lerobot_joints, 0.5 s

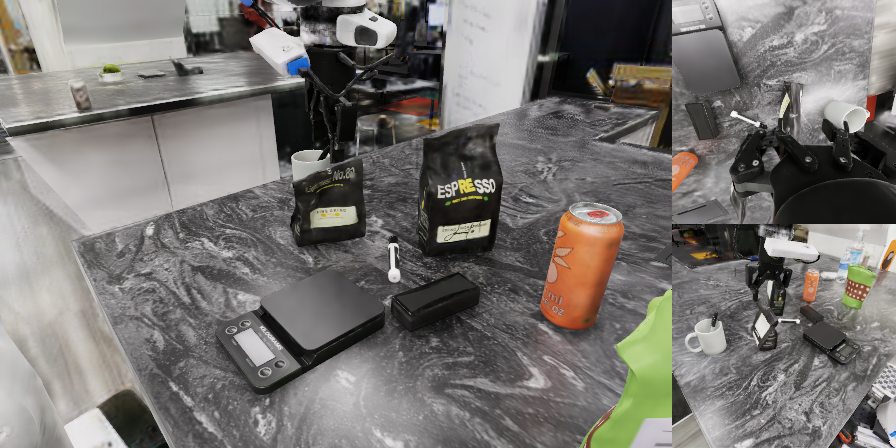R joints -4 -8 10 -119 11 115 25, 528 100 171, 6 16 -98, 40 90 18, 71. Camera 36 -367 388, 65 60 -47, 66 -75 -3
{"j1.pos": -3.8, "j2.pos": -7.9, "j3.pos": 10.3, "j4.pos": -119.0, "j5.pos": 11.4, "j6.pos": 115.2, "j7.pos": 25.2, "grip.pos": 80}

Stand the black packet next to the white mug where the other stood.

{"j1.pos": -3.6, "j2.pos": -6.9, "j3.pos": 10.5, "j4.pos": -125.1, "j5.pos": 12.1, "j6.pos": 122.6, "j7.pos": 24.0, "grip.pos": 35}
